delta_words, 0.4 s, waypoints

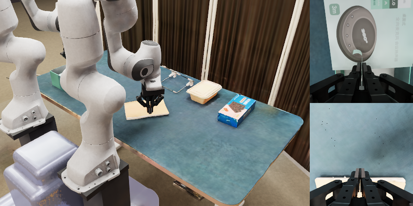R -22 733 1105, -1 100 5, -98 0 -21, 1. L -458 673 1488, 0 100 -1, -67 0 -74, 2. Camera 807, 0 53 85, 100 0 0

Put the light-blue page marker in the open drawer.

R right 0 tipaway 0 close 1 L left 37 away 12 ccw 1 close 2
